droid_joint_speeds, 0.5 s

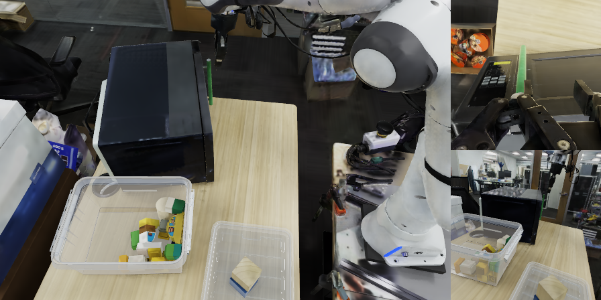R joints -2 23 -39 -94 25 117 -62, 568 -376 268, 14 2 -99, -24 97 -2, 50. Camera 396 413 849, 11 -59 -80, -98 -18 0

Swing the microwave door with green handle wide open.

[-0.11, 0.13, 0.05, 0.20, 0.05, -0.08, -0.05, 0.44]
